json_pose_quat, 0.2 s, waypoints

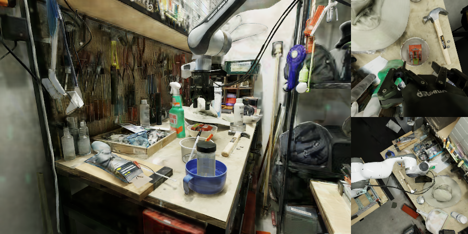R 588 -262 142, 0 0 -100, -86 52 0, 85. Camera 312 492 260, 47 -86 -19, -88 -48 -2
{"arm": {"position": [0.588, -0.262, 0.142], "rotation": [0.001, 0.491, -0.871, 0.001], "gripper": 0.085}}

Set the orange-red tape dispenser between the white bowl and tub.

{"arm": {"position": [0.591, -0.259, 0.131], "rotation": [0.001, 0.518, -0.855, 0.000], "gripper": 0.084}}
